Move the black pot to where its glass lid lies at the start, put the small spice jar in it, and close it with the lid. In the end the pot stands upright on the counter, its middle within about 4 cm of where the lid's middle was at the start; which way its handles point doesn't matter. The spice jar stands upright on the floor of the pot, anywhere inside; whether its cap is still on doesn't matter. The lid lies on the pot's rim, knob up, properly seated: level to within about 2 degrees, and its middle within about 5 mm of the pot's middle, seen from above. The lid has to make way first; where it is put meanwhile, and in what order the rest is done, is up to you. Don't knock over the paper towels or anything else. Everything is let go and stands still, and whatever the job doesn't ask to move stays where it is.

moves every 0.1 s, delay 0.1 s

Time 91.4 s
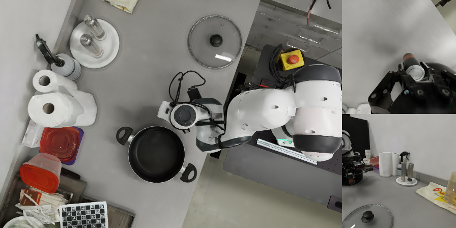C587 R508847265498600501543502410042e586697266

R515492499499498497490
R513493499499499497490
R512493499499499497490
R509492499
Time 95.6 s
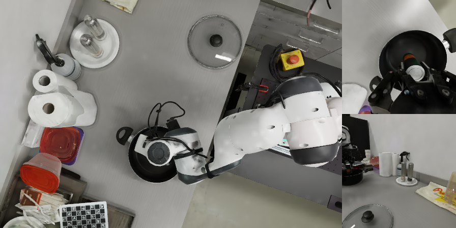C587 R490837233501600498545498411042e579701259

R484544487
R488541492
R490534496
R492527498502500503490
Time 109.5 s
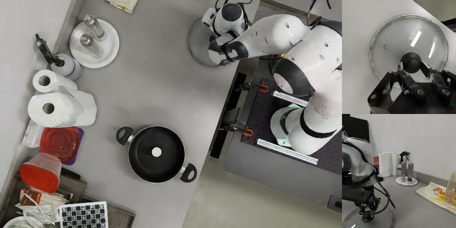C587 R548863353500600500522500402044e589706298

R483430459500500499460
R489440461500501499460
R490444452
R494455451
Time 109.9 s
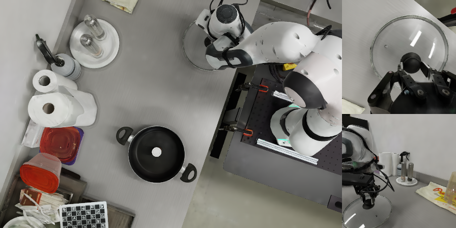C587 R541851346499600500523500403044e593700290

R494460450
R492463450
R490466449
R490468450
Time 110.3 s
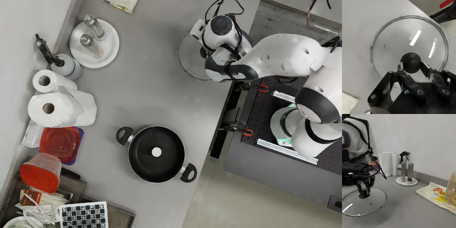C587 R535844334499600499523500403044e597696282

R490470450
R490471451
R490473452
R490473452
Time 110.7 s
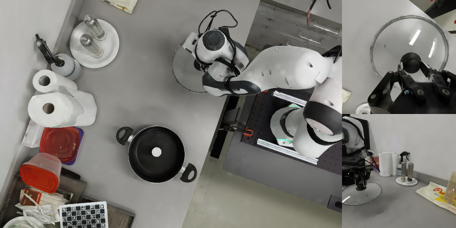C587 R529840320499600499523499403044e599694277

R490475453501501498490
R490476453502501497490
R491477454502502497490
R490478455502502497490
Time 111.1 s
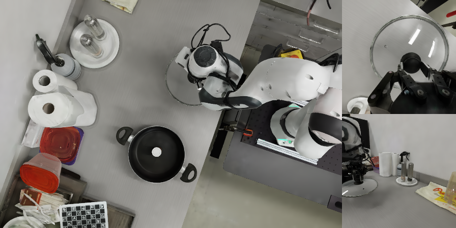C587 R522837306499600498524498403044e600693273

R489478456502502498490
R488478458502502498490
R487478459502502498490
R486479459503502498490
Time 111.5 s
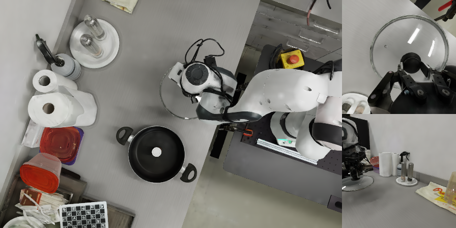C587 R517836292500600498523498403044e599692269

R485479459503502497490
R485481459503502497490
R484483460503502497490
R483485461503502497490
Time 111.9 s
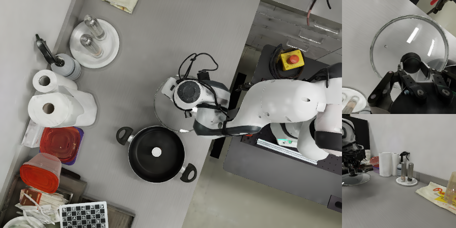C587 R511833278500600498523498403044e599692266

R482487461503502497490
R481489461503502497490
R481489462503501497490
R480490462503501497490
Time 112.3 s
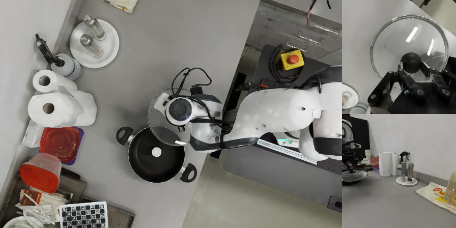C587 R505832265500600498523498403044e596693265

R480490462503502497490
R480490462503502497490
R479490462503502497490
R479490462504502497490
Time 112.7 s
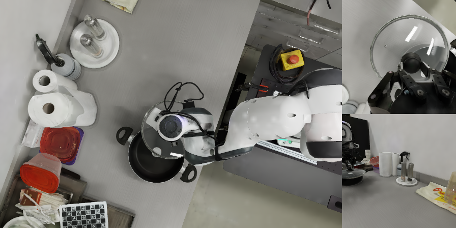C587 R499832251501600497524497403044e590695263

R479490462504502497490
R480490465504502498490
R482490470504502498490
R485490476504502498490
